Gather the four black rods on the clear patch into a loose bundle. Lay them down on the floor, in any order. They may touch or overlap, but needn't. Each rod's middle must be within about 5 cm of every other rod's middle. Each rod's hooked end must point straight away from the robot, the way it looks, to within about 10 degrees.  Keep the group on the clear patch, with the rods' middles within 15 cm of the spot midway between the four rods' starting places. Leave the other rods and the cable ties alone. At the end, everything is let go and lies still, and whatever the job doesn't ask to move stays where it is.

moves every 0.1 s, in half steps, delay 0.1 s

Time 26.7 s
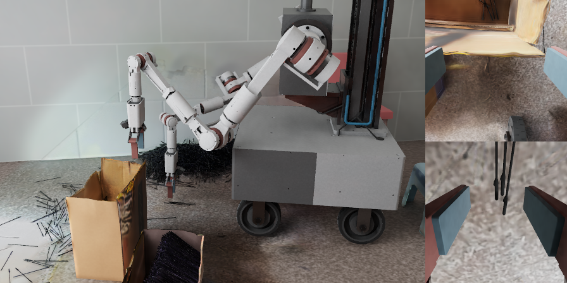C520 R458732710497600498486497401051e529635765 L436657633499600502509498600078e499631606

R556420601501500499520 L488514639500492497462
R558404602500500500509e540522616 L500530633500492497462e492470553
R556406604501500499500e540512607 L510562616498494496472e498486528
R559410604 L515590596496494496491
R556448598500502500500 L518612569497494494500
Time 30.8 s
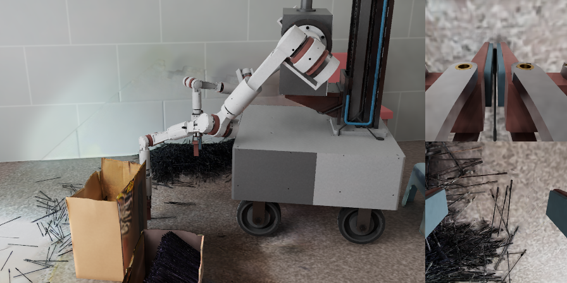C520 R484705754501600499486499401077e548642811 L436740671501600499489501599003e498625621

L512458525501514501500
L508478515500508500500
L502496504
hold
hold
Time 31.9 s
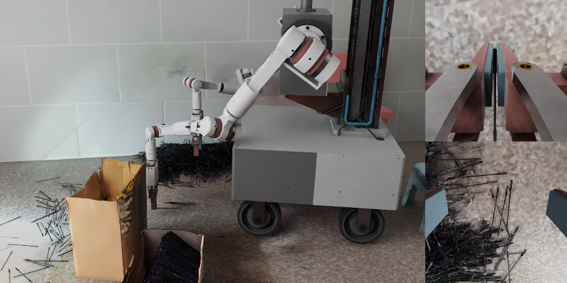C520 R484705754501600499486499401077e548642811 L442734683501600502502498600003e501627623

L546520586507516498500
L535520562504514498500
L526520540503508500500
L512512525
L507510510501502499500
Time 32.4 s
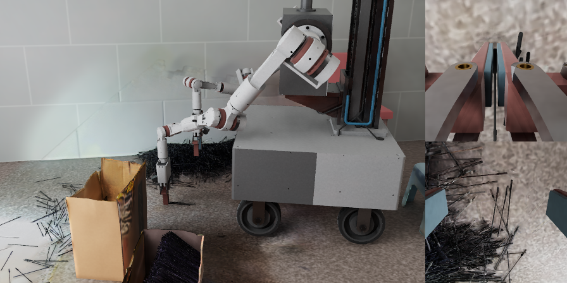C520 R484705754501600499486499401077e548642811 L452740700502600507513493599003e504624635

L502506504
L500500503
hold
hold
hold
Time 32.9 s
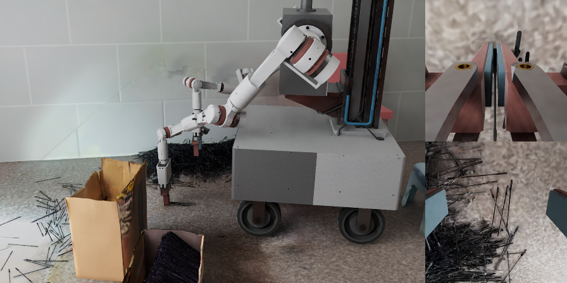C520 R484705754501600499486499401077e548642811 L452741701503600507514492599003e504622637

hold
L500498500500500500513
L500498500500500500513
L499490499500500500509
L499482499
L494472489497500500540
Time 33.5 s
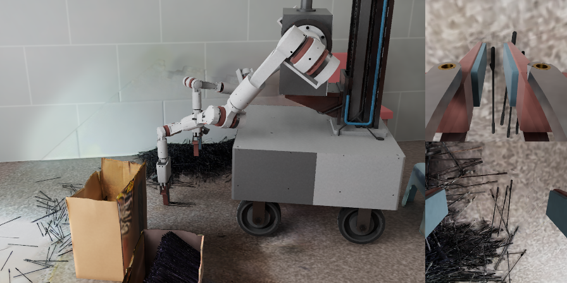C520 R484705754501600499486499401077e548642811 L452739701503600508514492599015e504623636

L491464483496500502540
L480448471493500505540
L476436461492500503532
L480420465492500503520
L484404477494500503509
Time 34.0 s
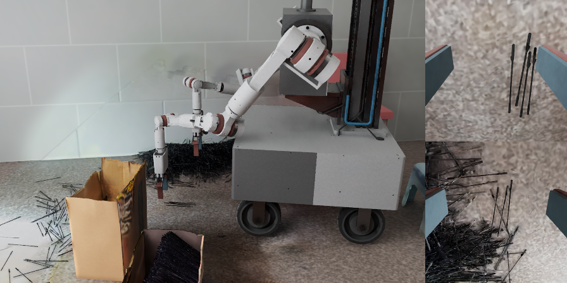C520 R484705754501600499486499401077e548642811 L449726694501600501514499599072e502626628

L490444488
L494488497
hold
hold
hold
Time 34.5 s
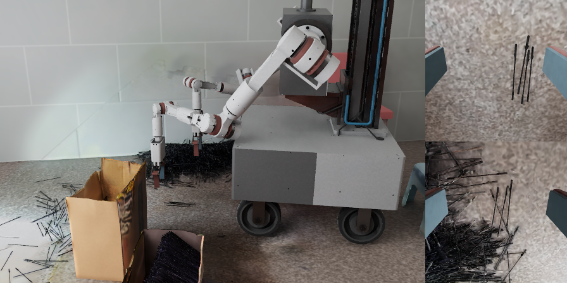C520 R484705754501600499486499401077e548642811 L446715693500600500515500599077e500626624

hold
hold
hold
hold
hold
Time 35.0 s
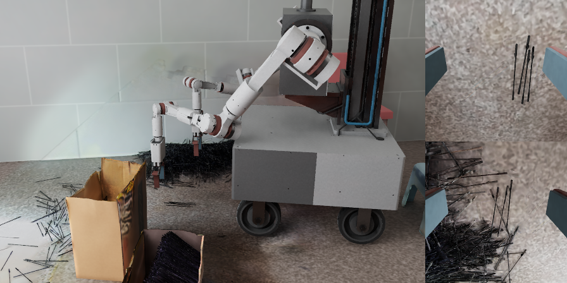C520 R484705754501600499486499401077e548642811 L446715693500600500515500599077e500626624

hold
hold
hold
hold
hold
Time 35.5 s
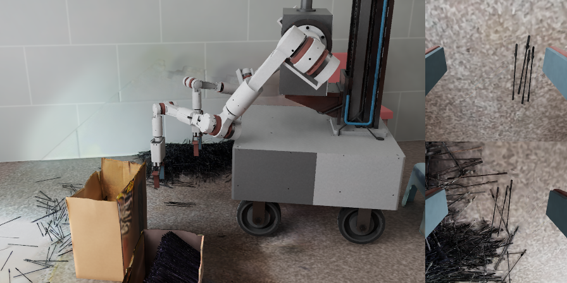C520 R484705754501600499486499401077e548642811 L446715693500600500515500599077e500626624

done
